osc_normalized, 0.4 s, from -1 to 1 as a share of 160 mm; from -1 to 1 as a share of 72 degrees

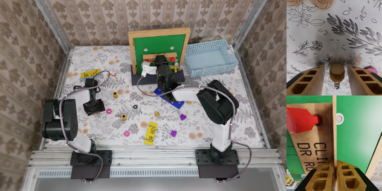R 466 -41 220, 100 5 -2, 2 2 100, 2. L 252 309 15, 10 4 -99, 34 -94 -1, 40. Camera -181 22 950, 49 3 -87, 0 -100 -3

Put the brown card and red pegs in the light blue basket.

[0.001, -0.002, 0.011, -0.001, 0.002, 0.001, 1.00, -0.001, -0.003, 0.004, 0.000, 0.002, -0.001, 0.13]
